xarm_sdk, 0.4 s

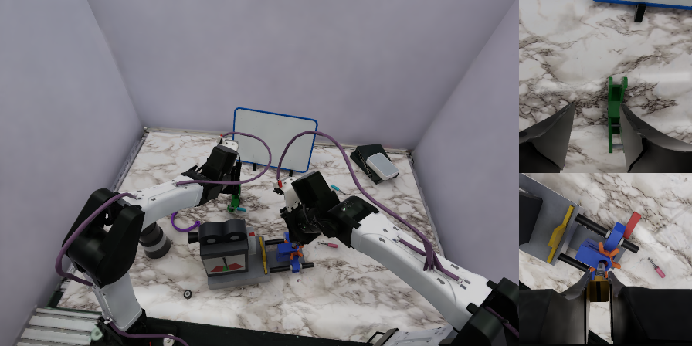R 258 -78 156, 38 37 -85, 69 -72 -1, 19. L 443 140 107, 77 -4 -64, -5 -100 0, 52. Camera -77 5 810, 63 4 -78, 9 -100 3
right.set_servo_cartesian([257.7, -78.2, 156.1, -179.5, -31.7, 43.3])
right.set_gripper_position(184)
left.set_servo_cartesian([443.1, 140.4, 106.7, -179.9, -50.3, -3.0])
left.set_gripper_position(511)

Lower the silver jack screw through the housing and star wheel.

right.set_servo_cartesian([258.7, -79.8, 151.1, -180.5, -31.5, 43.1])
right.set_gripper_position(60)
left.set_servo_cartesian([443.0, 140.4, 106.7, -179.9, -50.3, -3.0])
left.set_gripper_position(514)
